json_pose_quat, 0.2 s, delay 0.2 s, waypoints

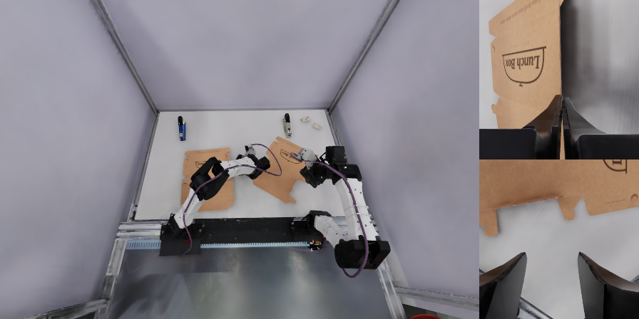R 203 -298 156, 44 26 -86, 71 -68 16, 53. L 324 78 43, 68 53 -51, 1 -70 -71, 2. Camera -140 39 951, 49 -1 -87, -3 -100 0
{"right": {"position": [0.203, -0.298, 0.156], "rotation": [0.029, -0.879, -0.396, -0.264], "gripper": 0.053}, "left": {"position": [0.324, 0.078, 0.043], "rotation": [0.361, -0.859, 0.136, -0.335], "gripper": 0.002}}

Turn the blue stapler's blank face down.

{"right": {"position": [0.204, -0.297, 0.156], "rotation": [0.029, -0.879, -0.397, -0.263]}, "left": {"position": [0.323, 0.078, 0.044], "rotation": [0.364, -0.860, 0.134, -0.332], "gripper": 0.000}}
